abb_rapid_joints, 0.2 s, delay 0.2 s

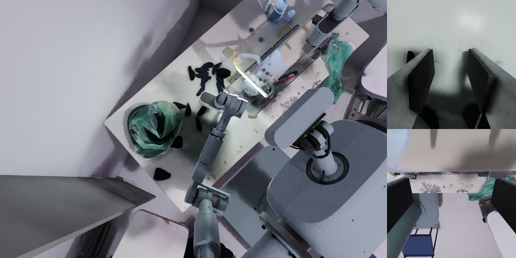R joints -158 -39 -118 -117 95 135 61, 313 -418 313, 0 -1 -100, -2 -100 1, 88. L joints -156 -109 155 -77 -8 96 -1, 414 -49 32, 9 -9 -99, -91 -40 -5, 36. Camera 257 237 1312, 12 -12 -99, -69 -73 0
T_ROB_R: MoveAbsJ [-158.2,-39.2,-118.1,-116.8,95.0,135.2,60.5], vmax, fine, tool0;
T_ROB_R: g_MoveTo 87.6;
T_ROB_L: MoveAbsJ [-155.7,-109.4,154.7,-77.3,-7.6,96.2,-1.4], vmax, fine, tool0;
T_ROB_L: g_MoveTo 36.2;

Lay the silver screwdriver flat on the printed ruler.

T_ROB_L: MoveAbsJ [-152.9,-109.8,158.7,-80.4,-9.3,104.6,5.0], vmax, fine, tool0;
T_ROB_L: g_MoveTo 35.6;
